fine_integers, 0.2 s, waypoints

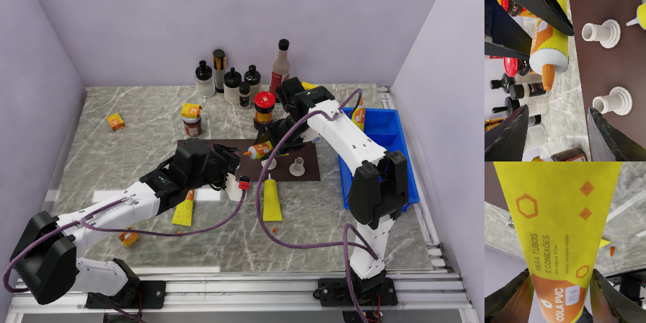R 348 -65 167, 11 33 -94, -89 -39 -24, 41. L 297 11 200, 45 -78 -43, -56 13 -82, 48. Camera -181 1 957, 53 -1 -85, -1 -100 0
34805,-6474,16664,-23639,14900,1264,4110,29656,1139,20037,-12081,23288,-16525,4848

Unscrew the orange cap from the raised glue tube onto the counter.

34958,-6433,16432,-23702,14874,1290,0,29740,1096,20328,-12040,23213,-16592,4832
